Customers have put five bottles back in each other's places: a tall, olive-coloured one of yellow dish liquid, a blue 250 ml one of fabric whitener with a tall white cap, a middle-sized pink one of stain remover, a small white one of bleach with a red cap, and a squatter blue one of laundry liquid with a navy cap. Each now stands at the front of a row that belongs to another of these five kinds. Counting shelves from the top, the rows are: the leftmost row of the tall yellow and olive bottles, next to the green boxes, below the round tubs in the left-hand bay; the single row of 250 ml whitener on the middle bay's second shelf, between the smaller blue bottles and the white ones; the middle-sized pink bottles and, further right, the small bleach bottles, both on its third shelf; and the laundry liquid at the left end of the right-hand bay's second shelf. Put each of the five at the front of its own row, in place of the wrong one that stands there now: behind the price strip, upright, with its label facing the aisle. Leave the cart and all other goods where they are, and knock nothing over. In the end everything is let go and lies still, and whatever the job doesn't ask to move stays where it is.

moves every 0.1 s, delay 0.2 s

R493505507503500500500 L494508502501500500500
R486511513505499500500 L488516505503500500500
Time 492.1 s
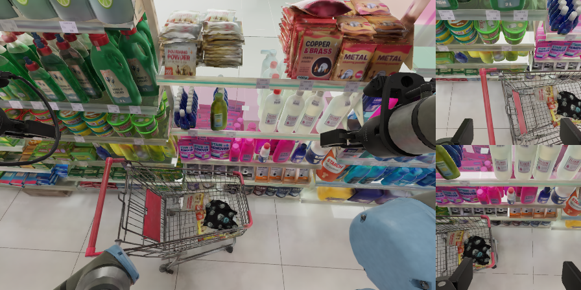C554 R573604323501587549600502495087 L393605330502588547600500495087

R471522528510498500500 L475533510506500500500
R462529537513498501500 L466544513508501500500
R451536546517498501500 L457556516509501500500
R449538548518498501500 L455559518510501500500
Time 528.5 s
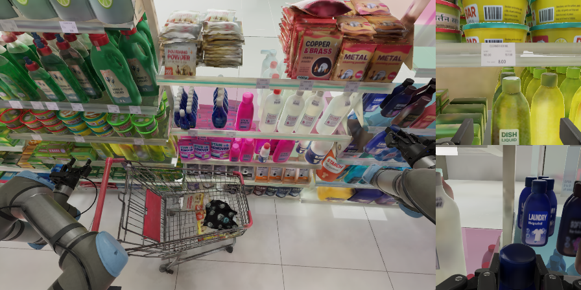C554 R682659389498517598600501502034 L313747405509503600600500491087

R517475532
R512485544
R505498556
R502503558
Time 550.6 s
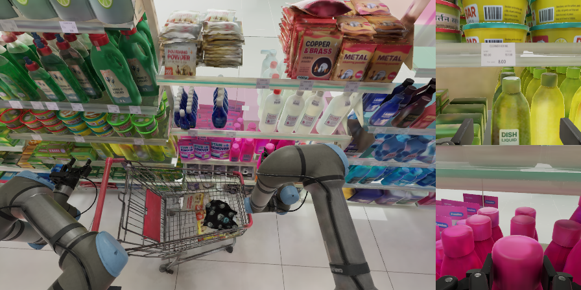C554 R570733419491520597600500509047 L313747405509503600600500491087

R501504531
R500503524
R500508510
R500512504
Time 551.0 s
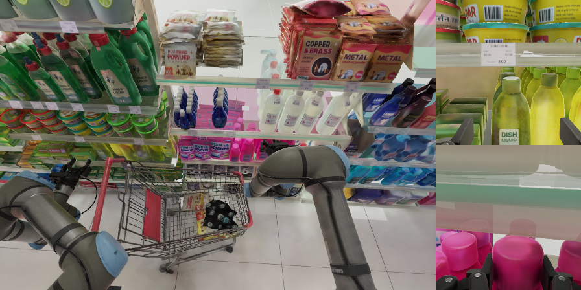C554 R571733433491520597600500509047 L313747405509503600600500491087

R501517498
R501517499
R501516499
R500515499
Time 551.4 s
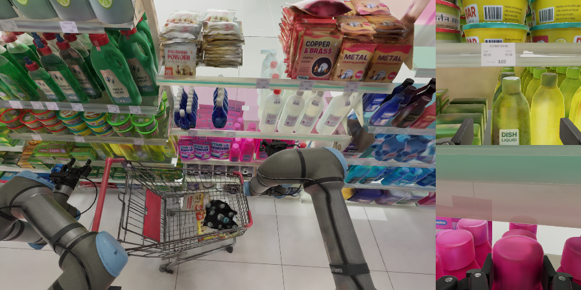C554 R571738434491521597600500509047 L313747405509503600600500491087

R500510499
R500506498
R500502499
R500503498
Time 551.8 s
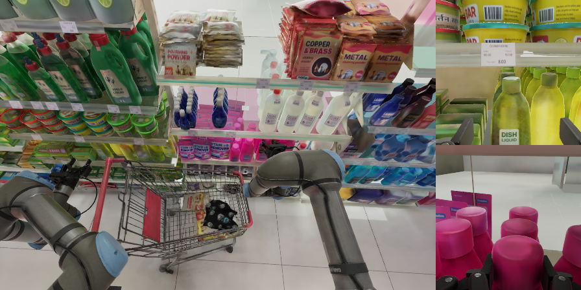C554 R571740434491521597600500509047 L313747405509503600600500491087

R500502499
R500502499
R500502499
R500502499
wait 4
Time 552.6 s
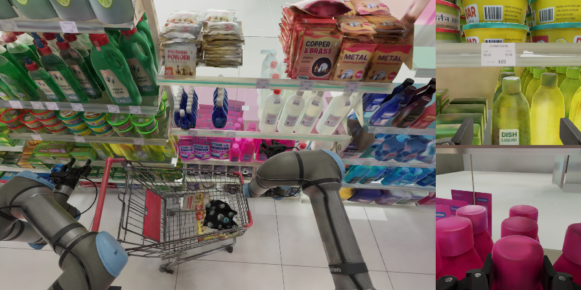C554 R571741434491521597600500509047 L313747405509503600600500491087

R500500499500500500521
R500500499500500500521
R500500499500500500521
R500500500500500500514
R501500493
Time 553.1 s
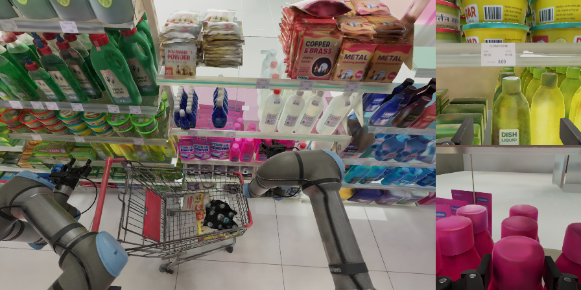C554 R571741433491521597600500509067 L313747405509503600600500491087

R502500486
R503500471500500500520
R504498462501500500520
R503498446501500500519
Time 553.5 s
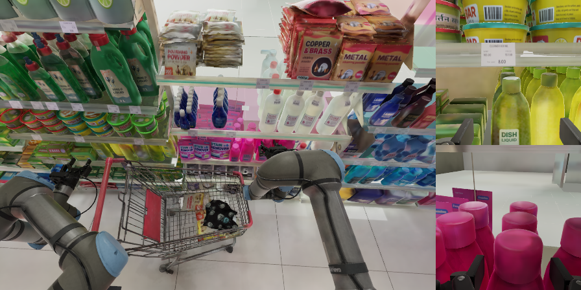C554 R572741429491521597600500509068 L313747405509503600600500491087

R501497437501500500505
R500498434
R500498437
R501498453
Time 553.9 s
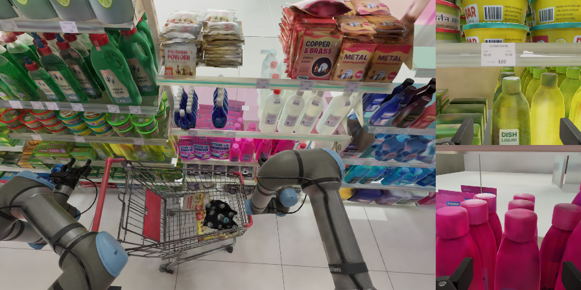C554 R571741407491520597600500510087 L313747405509503600600500491087

R500500465
R501500485
R500501493
hold
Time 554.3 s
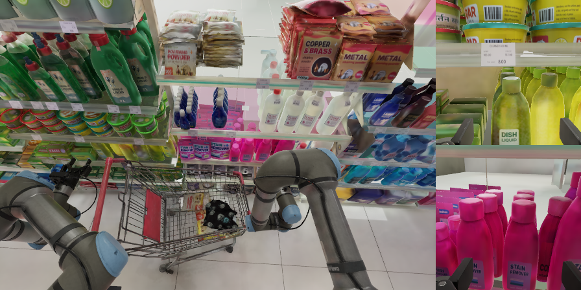C554 R571741393491520598600500510087 L313747405509503600600500491087

hold
hold
hold
hold
